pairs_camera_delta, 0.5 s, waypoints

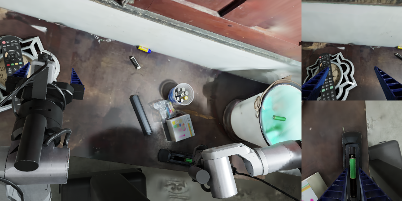R 159 230 914, 1 17 99, -20 97 -16, 27. L -255 -83 625, -14 -74 66, 94 11 32, 103. Camera 866, 33 -9 -94

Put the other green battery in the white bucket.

R: position x=-4 y=+1 z=+8 rotation rx=+0.0 ry=-0.1 rz=-0.1 grip=-1
